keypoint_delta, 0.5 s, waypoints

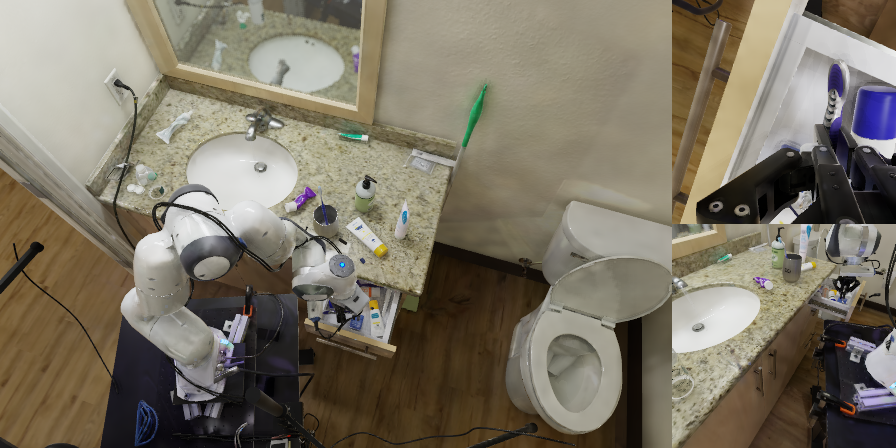R 8 1396 380, -2 100 -8, -7 8 99, 12. Camera 1332, 0 89 45, 100 0 0

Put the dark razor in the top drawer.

R514526500505500508507499485
